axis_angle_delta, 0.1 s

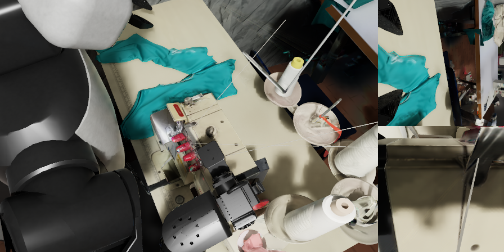R 315 -236 101, 36 16 -92, 93 -8 35, 69. L 380 434 177, 75 -33 -57, -38 -93 4, 92. Camera 89 -356 834, 24 45 -86, 88 -48 0

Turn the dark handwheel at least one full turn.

right position: 0.0 0.0 -0.1; rotation: 0.09 1.00 0.00 1.8; gripper: 6.3
